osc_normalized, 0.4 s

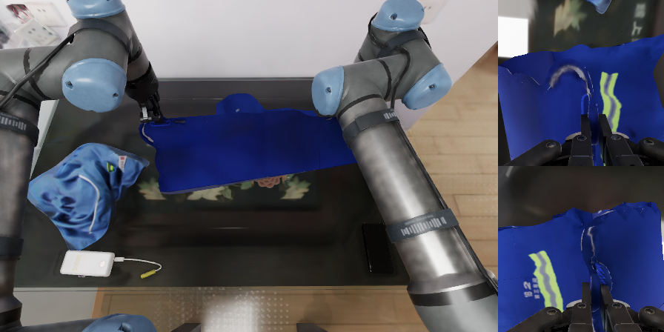R 666 -270 302, 1 0 -100, -100 -7 -1, 10. L 626 229 355, 0 0 -100, 99 10 0, 9. Camera 229 -2 920, 42 0 -91, -1 -100 0

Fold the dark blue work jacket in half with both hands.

[0.103, 0.010, -0.020, 0.000, -0.004, -0.017, 1.00, 0.127, 0.012, -0.029, 0.000, 0.000, 0.000, 1.00]
